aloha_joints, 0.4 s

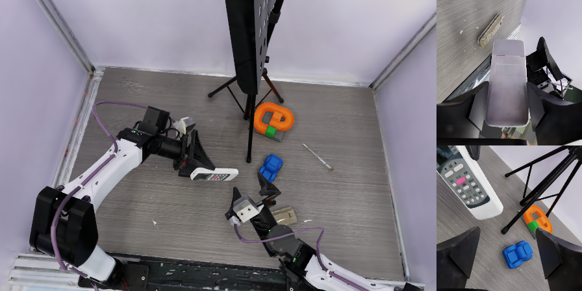R joints 57 70 18 48 27 -31, 266 -65 166, 86 50 -6, 45 -71 54, 80. L joints -16 103 73 -35 61 -42, 297 51 170, -5 -90 -44, 21 -44 87, 54. Camera 61 6 892, 40 2 -92, 7 -100 1
[-0.282, 1.795, 1.270, -0.603, 1.061, -0.728, 0.62, 0.991, 1.229, 0.321, 0.846, 0.465, -0.543, 0.92]

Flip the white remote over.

[-0.352, 1.661, 1.048, -0.268, 0.912, -0.557, 0.17, 1.046, 1.173, 0.463, 0.416, 0.819, -0.138, 0.92]
